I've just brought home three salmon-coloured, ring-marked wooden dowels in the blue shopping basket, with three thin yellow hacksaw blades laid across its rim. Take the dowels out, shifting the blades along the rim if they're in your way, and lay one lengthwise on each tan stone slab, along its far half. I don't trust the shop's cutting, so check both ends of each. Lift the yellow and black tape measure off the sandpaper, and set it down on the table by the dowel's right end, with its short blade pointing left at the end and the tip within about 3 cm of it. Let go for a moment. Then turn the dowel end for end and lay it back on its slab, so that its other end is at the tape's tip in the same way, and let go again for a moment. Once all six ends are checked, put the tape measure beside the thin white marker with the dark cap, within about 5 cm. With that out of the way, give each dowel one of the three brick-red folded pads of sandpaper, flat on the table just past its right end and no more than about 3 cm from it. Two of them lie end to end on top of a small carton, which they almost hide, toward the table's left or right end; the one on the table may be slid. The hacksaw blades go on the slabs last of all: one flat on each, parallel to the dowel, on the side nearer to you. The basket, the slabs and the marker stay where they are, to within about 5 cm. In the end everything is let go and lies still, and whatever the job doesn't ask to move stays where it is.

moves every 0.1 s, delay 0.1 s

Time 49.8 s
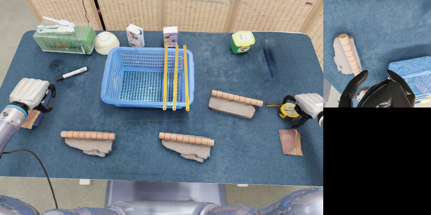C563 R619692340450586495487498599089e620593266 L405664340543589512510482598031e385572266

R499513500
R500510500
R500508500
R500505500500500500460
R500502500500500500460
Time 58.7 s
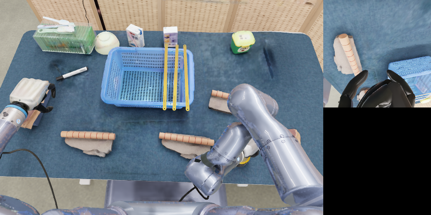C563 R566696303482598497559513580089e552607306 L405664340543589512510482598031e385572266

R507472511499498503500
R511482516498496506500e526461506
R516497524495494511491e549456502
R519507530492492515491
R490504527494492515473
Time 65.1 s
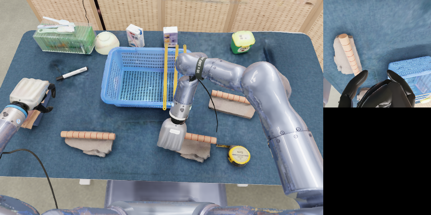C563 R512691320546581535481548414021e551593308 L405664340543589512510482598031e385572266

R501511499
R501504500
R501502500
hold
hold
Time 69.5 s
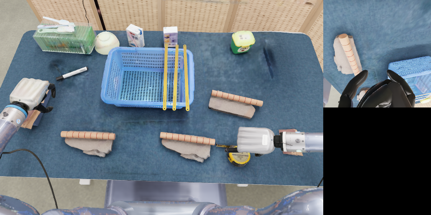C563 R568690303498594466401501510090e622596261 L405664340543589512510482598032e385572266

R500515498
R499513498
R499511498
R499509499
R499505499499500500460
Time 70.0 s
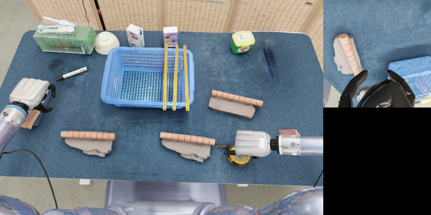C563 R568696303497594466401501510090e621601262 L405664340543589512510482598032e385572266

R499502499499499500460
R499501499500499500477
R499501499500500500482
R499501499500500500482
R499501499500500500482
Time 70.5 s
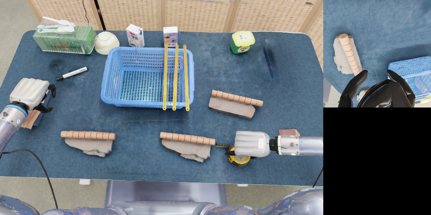C563 R568697303498594465400501510073e621601262 L405664340543589512510482598032e385572266

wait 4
R500486500
R500472500
R509466498
R517470495501502500490
R503476491
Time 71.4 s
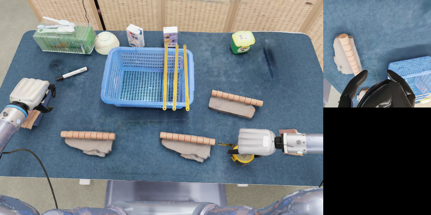C563 R570688302498594465400501510073e622594260 L405664340543589512510482598032e385572266

R485479491
R458487497501499502490
R442495503501498501490e498505509
R431498506501497501490
R431499508501497501490
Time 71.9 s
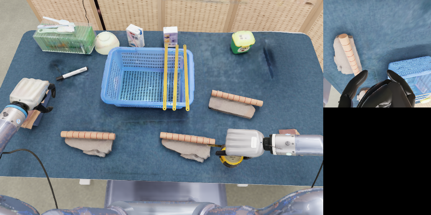C563 R553682299497594465400501510073e621590260 L405664340543589512510482598032e385572266

R431500509501497500490
R430500508501496500490
R430500508500496501490
R431501508500497501490
R430502508500497500490
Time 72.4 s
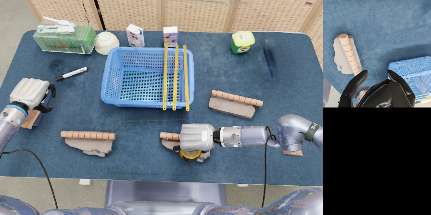C563 R520684305499594465400501505073e612599279 L405664340543589512510482598032e385572266

R430502508500496500490
R431504510500496500490
R433505510500496500490
R443510509500497500490
R452515507
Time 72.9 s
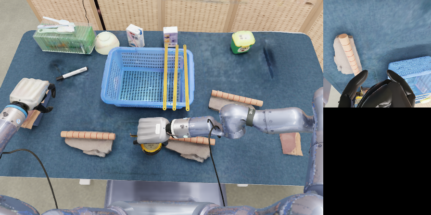C563 R487687311501594465400501500073e588608300 L405664340543589512510482598032e385572266

R471522504
R485524500
R495517499
R498509498
R498502498
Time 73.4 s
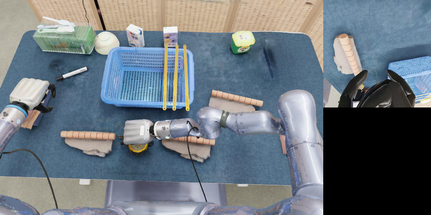C563 R477697313502594465400502500073e576616302 L405664340543589512510482598032e385572266

hold
R499498500
R499498500
R499498500
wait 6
R500499500499499500528
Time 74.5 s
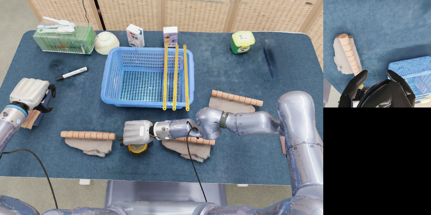C563 R476697313501594465400501499073e576617302 L405664340543589512510482598032e385572266

R500499500499499500528
R501500500500500500517
R501501500500500500505
hold
hold
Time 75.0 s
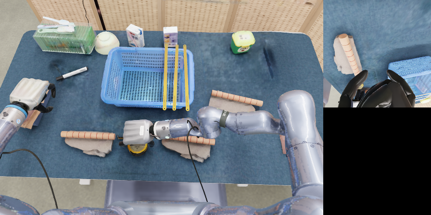C563 R476696313501594465400501499089e576616302 L405664340543589512510482598032e385572266

hold
hold
R500486500 L502503498
R500472500 L503505496499500500500
R507470503501503499500 L505507495
R514475505501505498500 L504507495498499500500
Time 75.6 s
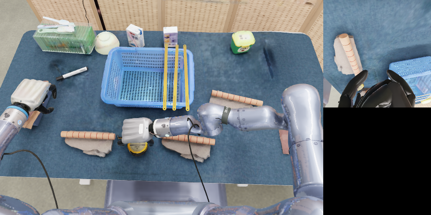C563 R477690312501593464400501499089e578611303 L406665340543590511510483598032e385573266

R537481508498513495500 L507510492
R556484511497520493500 L509512491498500500500
R567488514496524492500 L509513490497500499500
R567489513496524493500 L508511491497499500500
R567490513496524493500 L507511492
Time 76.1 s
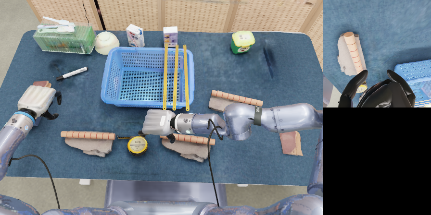C563 R499681314499591459404510525089e593598298 L409670336542590509509486599032e384576267

R568490512495525494500e532465476 L509510492498499499500
R568490513494525494500e527462474 L507510492497499500500
R569492515496524493500 L507510492
R567493514494527495500 L509510493498500500505
R567494515495528495500 L508511492497500499505
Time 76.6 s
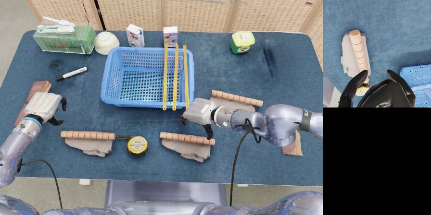C563 R531676319488587452425523562089e608584285 L412675332541591506508490599032e384580268

R567495516495530496500 L508510492497499499500
R567496516495531496500e504471480 L508510492
R568497516495533496500e499472484 L510510492498499500500
R568497517496532496500 L508511492497499500500
R566498515496534497500 L509511492497499500500
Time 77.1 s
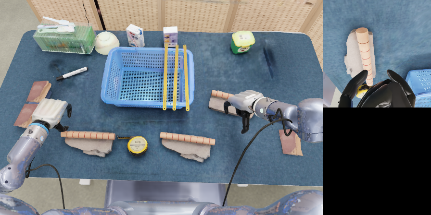C563 R564674326467583456469534589089e611571275 L415680328541591503507494600032e384585269

R567499514496535497500 L509511493497500500500
R566499514496535498500 L510511492497500499500
R565498514497536498500 L508510493497499500500
R559498512497533499500 L508510493497499500500
R552499510497529499500 L508509494497500500500
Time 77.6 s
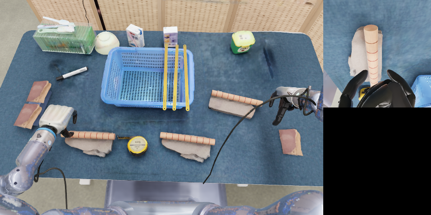C563 R597674333448583477526540588089e610566273 L419685325540592498506499600032e385589271

R541499508498524500500e493499509 L506507494
R533501506498520501500e494501509 L506505496499499500500
R517501504499511501500 L504503497
R504501501500504501500 L502502499
R498500499
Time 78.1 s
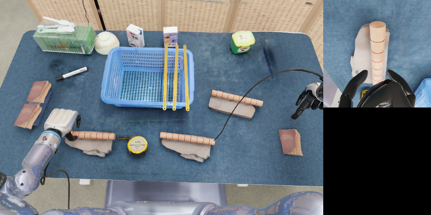C563 R614673336443582493553542574089e608566276 L421687323540592496505502600032e385592272

hold
hold
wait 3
L501508500
L501516499
L501519498
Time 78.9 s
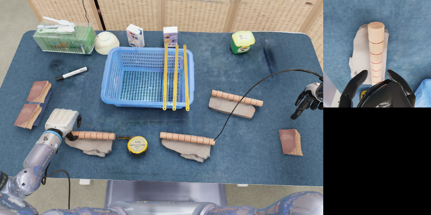C563 R614673336443582493553543574089e608566276 L421689323540592497505501600033e386594272

L500519498
L500514499
L499510498
L499504499499500500471
L499502499499500500471
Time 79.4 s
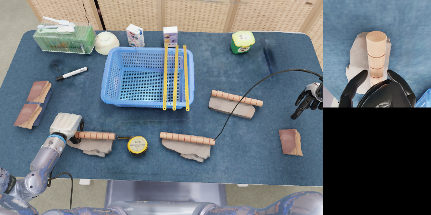C563 R614673336443582493553543574089e608566276 L421696323540592496505502600027e387600272

L500500500500500500488
L500500500500500500490
L499500500500500500490
L499500500500500500490
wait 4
L500489500
L500479500499501500490
L507478503493510502490
L514483504488519504490
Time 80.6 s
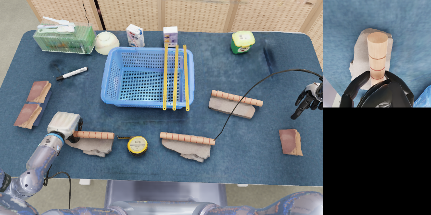C563 R614673336443582493553543574089e608566276 L421692322540591492508505600022e387594273

L518487505485525506490
L517492504484527508490
L516493505486529509490
L515494504488530508490
L513495503490531508490
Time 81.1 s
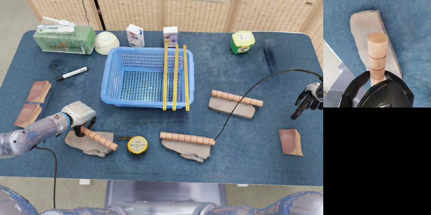C563 R614673336443582493553543574089e608566276 L430688323517588456547532582022e394573283

L511496502492531509490
L510497501494531508490
L510498500496531506490
L507500498497531504490
L509500497498531503490
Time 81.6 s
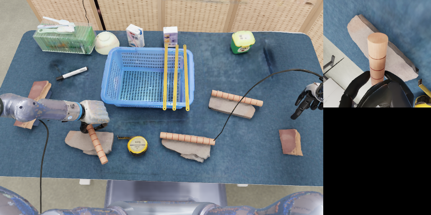C563 R614673336443582493553543574089e608566276 L434686323474582449577549541022e392577281

L509500497498530501490
L508499498498531500490
L506499497498530500490
L506499497498531500490
L505499499498532499490
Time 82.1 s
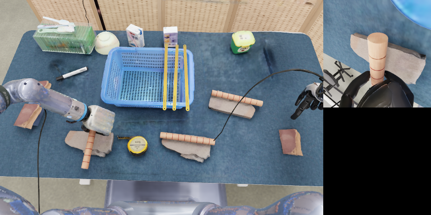C563 R614673336443582493553543574090e608566276 L436686322447580472584553492022e392588282

L504499499497531499490
L503499499497531499490
L504499500498532499490
L503499499497532499490
L503500499497532500490
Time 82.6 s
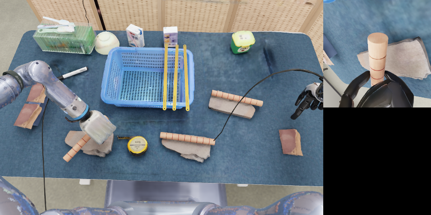C563 R614673336443582493553543574090e608566276 L436686322440580504565551444022e399592290

L502501499497532501490
L502501499497532501490
L501500499497531501490
L501500498497531501490
L501505499498528501490
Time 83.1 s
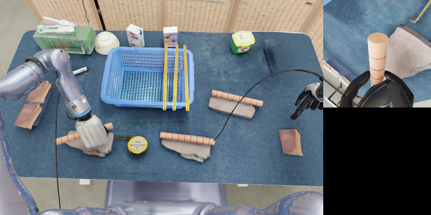C563 R614673336443582493553543574090e608566276 L436686322451581533523549416022e410594298

L501510499498525501490
L501519499499516501490
L501527498499509501490
L502521499500504500490
L502511499
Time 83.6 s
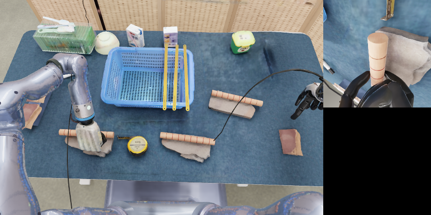C563 R614673336443582493553543574090e608566276 L436694322462581545495547412022e418598302

L502504500
L501502500
hold
hold
L502501499
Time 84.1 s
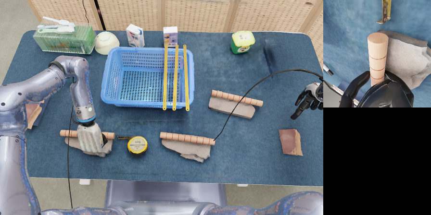C563 R614673336443582493553543574090e608566276 L436695322462580546495548412022e419600302

L502501499
hold
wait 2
L500500500500500500519
L500499500500500500519
L500499500500500500512
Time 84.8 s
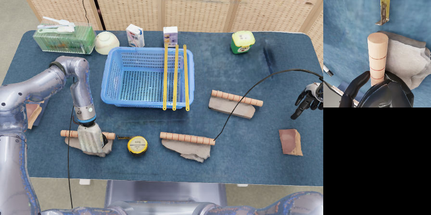C563 R614673336443582493553543574090e608566276 L436696321463581546495548412025e419600302

hold
hold
hold
L500489494
L500479489
L507478488497492498508
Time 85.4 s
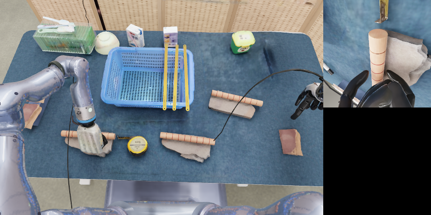C563 R614673336443582493553543574090e608566276 L436693320462581546495547412029e417599302

L514481489494483496508
L525486491491473493527
L529490494490466492525
L533494496490463489534
L533495496492463488524
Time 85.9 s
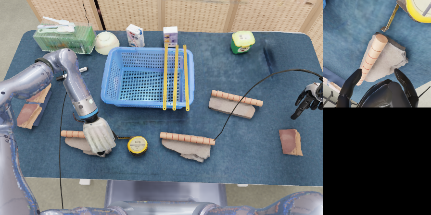C563 R614673336443582493553543574090e608566276 L447685315456589516537534413059e412597299

L532497498494463487527
L532497499495464487518
L531500499497463487511
L533503498499463487500
L529506497500466489500
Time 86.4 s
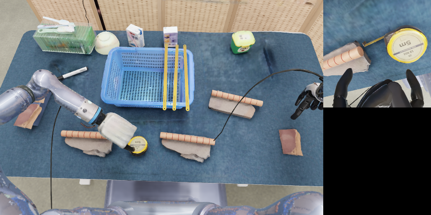C563 R614673336443582493553543574090e608566276 L464684313478596483588512454089e398604286

L526507498501469491500
L521506498502476493500
L517506498502481495500
L509503499501490497500
L503501499500497499500
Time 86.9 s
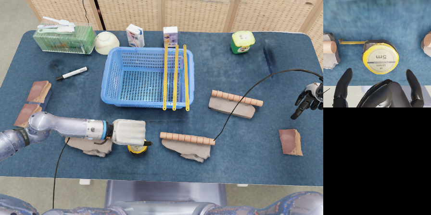C563 R614673336443582493553543574090e608566276 L474687312498598479600501496089e389612268

hold
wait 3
L500507500
L500514500
L501517498
L501516498
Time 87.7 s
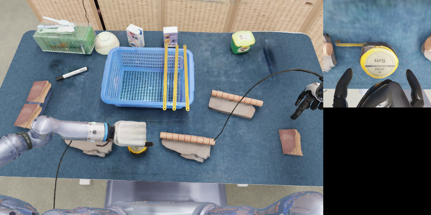C563 R614673336443582493553543574090e608566276 L475690312499598480600500497089e390615267

L501515498500501499500
L500514499
L500511499
L500508500
L501504500499500500460
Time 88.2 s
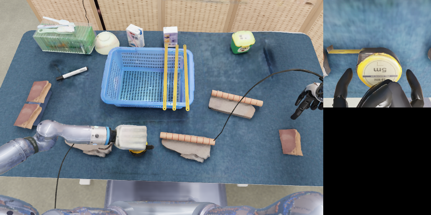C563 R614673336443582493553543574090e608566276 L475696312499598480600500496089e392620266

L501502500499500500460
L501501500500500500478
L500501499500500500484
L500501499500500500484
L500501499500500500484
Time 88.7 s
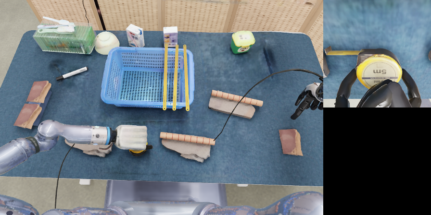C563 R614673336443582493553543574090e608566276 L475697312499598479600500496071e392619267

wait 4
L500487500
L500473500
L506461509501497500490
L512457518502493501490
L515453532502486503490
L515451541502481504490
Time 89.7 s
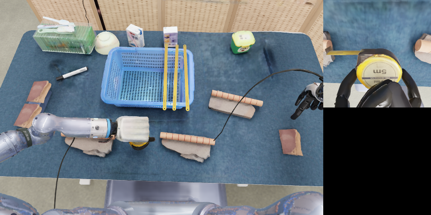C563 R614673336443582493553543574090e608566276 L478683316500597477600501506071e389609270

L491458546503477504490
L467469543502474503490
L449481542501471503490
L447484541500471502490
L446489540500471501490
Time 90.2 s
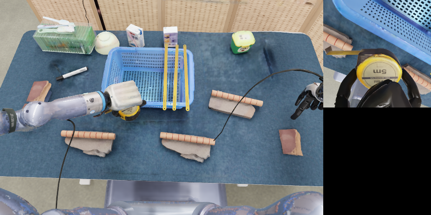C563 R614673336443582493553543574090e608566276 L467667336506597478587506549071e389584279

L445491540501472501490
L445495540501471501490
L445497541501471500490
L447503541502471500490
L447509541502471500490
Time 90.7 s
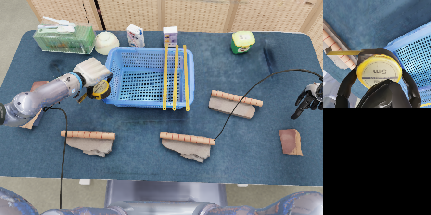C563 R614673336443582493553543574090e608566276 L440666356517597483551506586071e393576282

L453520539502471500490
L456527539503471501490
L462533536503472501490
L465535535503473501490
L474537528503479500490
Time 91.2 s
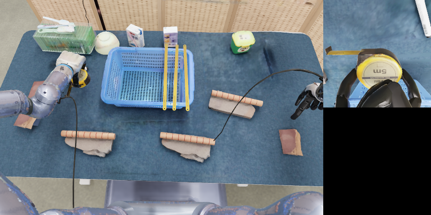C563 R614673336443582493553543574090e608566276 L417679376521598497502503600071e402586293

L481538522503485501490
L490535512501491500490
L497530506500496500490
L500518503
L500509501
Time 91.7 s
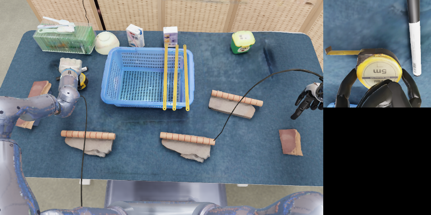C563 R614673336443582493553543574090e608566276 L410696383520598503483501599071e413604298

L499501502
hold
hold
hold
L500499500501499499530
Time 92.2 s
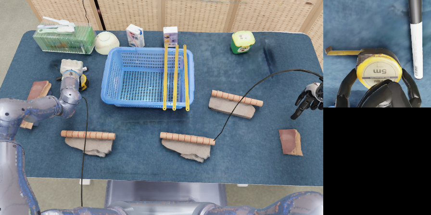C563 R614673336443582493553543574090e608566276 L410697383520598503483500599071e414606298

L500498500501499499530
L500498500500500500518
L500499501500500500505
hold
hold
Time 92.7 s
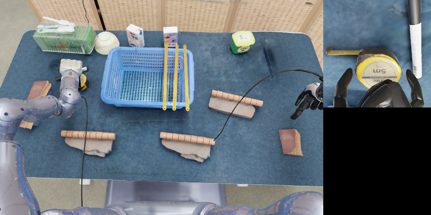C563 R614673336443582493553543574090e608566276 L409697383520598504483500598089e414605298

hold
L501486500
L501472500
L495466501500497500500
L491470499500495499500
L478480491500482494500
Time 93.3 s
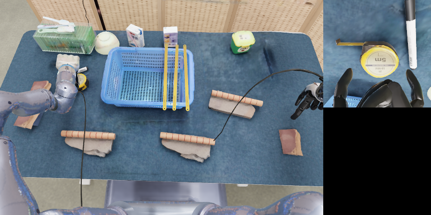C563 R614673336443582493553543574090e608566276 L409688383521598503481501598089e412598299

L464486484500470491500
L458491479502464490500
L459492479505463491500
L458496477508464493500
L458498475510464494500
